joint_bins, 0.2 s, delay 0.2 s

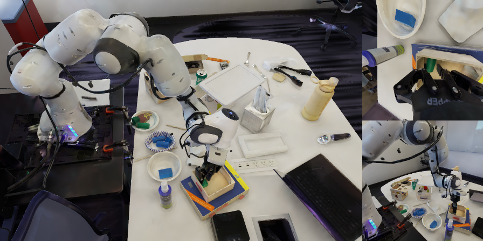R joints -19 53 -4 -101 -25 142 65, 524 -274 78, -26 -22 -94, 87 37 -33, 38. Camera 353 -753 1087, 9 62 -78, 99 -14 0

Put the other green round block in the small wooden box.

128 112 131 123 130 117 126 109
